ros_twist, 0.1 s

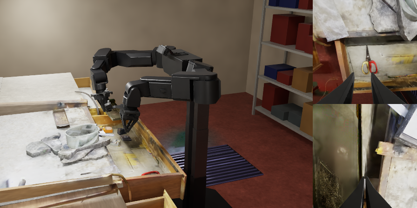R 515 -64 83, -5 23 -97, 100 8 -3, 2. L 508 331 140, 20 -1 -98, -8 -100 0, 27. Base. Camera 874 1631 739, -34 -88 -34, -93 36 0

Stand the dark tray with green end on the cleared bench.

right_twist: {linear: {x: 0.206, y: -0.158, z: 0.064}, angular: {x: 0.10, y: 0.05, z: 0.04}}
right_gripper: {position: 0.000}
left_twist: {linear: {x: 0.000, y: 0.000, z: 0.000}, angular: {x: 0.00, y: 0.00, z: 0.00}}
left_gripper: {position: 0.028}
cmd_vel: {linear: {x: 0.000, y: 0.000}, angular: {z: 0.00}}
